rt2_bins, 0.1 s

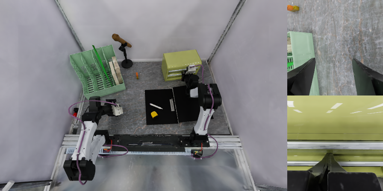R 536 -280 96, 99 15 -6, 15 -99 -3, 0. L 219 227 132, 53 -63 -57, -80 -14 -59, 61. Camera -165 7 948, 49 3 -87, 1 -100 -3

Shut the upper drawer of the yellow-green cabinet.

0 128 128 128 128 128 128 255 128 128 128 128 128 128 69
